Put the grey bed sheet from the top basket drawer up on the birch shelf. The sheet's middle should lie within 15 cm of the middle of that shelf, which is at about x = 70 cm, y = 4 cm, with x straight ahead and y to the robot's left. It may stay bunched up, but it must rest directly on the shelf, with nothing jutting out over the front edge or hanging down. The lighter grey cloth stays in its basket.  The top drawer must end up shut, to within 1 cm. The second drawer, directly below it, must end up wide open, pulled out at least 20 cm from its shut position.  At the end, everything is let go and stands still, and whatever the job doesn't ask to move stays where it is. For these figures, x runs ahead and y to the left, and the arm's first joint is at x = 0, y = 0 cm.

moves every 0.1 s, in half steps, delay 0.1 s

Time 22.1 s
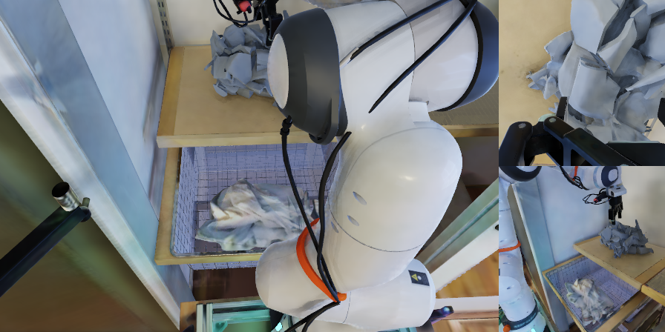C553 R511621449498598521468480592088e533552316

R506440480
R506476491
R507494496
R506496498
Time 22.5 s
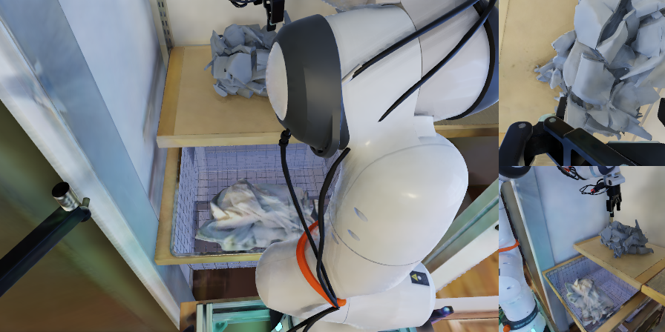C553 R511614446498598521467479592088e533551313

R506496498
R504494500
R504494502
R502494503
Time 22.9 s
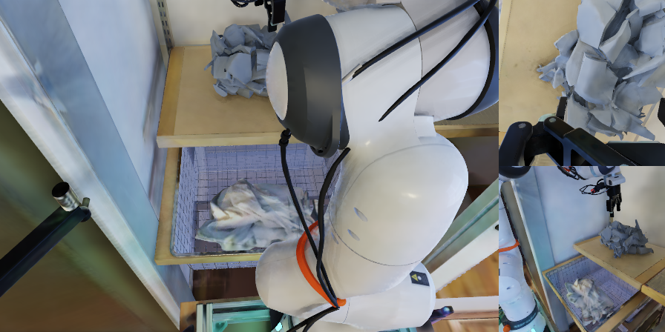C553 R512614446499598520468480593088e533551313

R500496504
hold
hold
hold
